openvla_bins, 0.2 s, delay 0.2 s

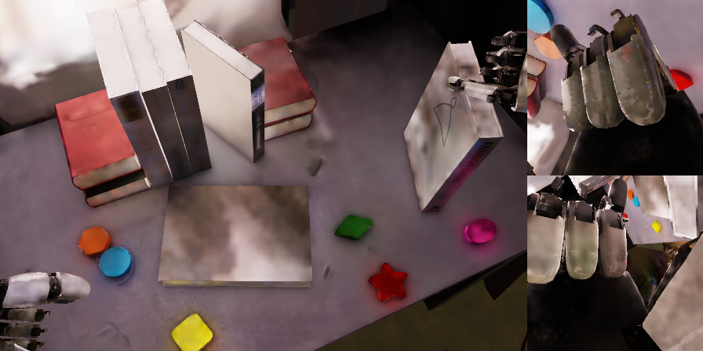R 297 -119 597, -31 28 91, 95 12 28, 75, tips 36 122 73, 40 22 81, 25 77 8, 41 75 -4, 54 73 -18. L -268 169 626, 62 -37 69, -57 39 72, 53, tips 35 -110 79, 35 -32 82, 24 -73 13, 39 -71 1, 54 -71 -12. Camera 738, 0 -47 -88

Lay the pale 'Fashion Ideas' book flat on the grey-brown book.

127 132 137 129 128 128 189 128 128 128 128 128 128 128 128 128 128 128 128 128 128 128 128 128 128 128 128 128 156 128 128 128 128 128 128 128 128 128 128 128 128 128 128 128
